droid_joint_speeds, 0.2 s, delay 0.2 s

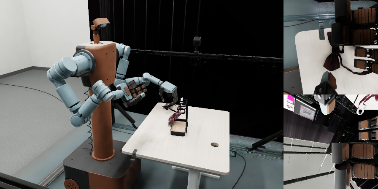R joints 125 -89 80 105 82 -89 20, 402 -160 303, 92 17 34, 23 -96 -16, 78, tips -76 -63 115, -94 -153 119, -71 -165 115, -14 -82 61, 5 -92 53. L joints -79 -108 -119 115 -48 -49 -111, 447 305 70, -26 4 -96, 94 22 -25, 62, tips -73 71 110, -84 143 115, -61 156 113, -12 82 60, 8 92 52. Camera 851 -1410 766, -32 88 -34, 94 34 0

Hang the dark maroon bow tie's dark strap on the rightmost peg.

[0.00, 0.00, 0.00, 0.00, 0.00, 0.00, 0.00, 0.45, 0.000, 0.000, 0.000, 0.000, 0.000, 0.000, 0.000, 0.000, 0.000, 0.000, 0.000, 0.000, 0.000, 0.000, 0.000, -0.52, 0.60, 0.43, -1.29, -1.49, 0.45, 1.15, 0.82, 0.001, 0.005, -0.004, 0.004, -0.010, -0.004, 0.003, -0.007, -0.003, 0.000, 0.000, 0.000, 0.000, 0.000, 0.000]
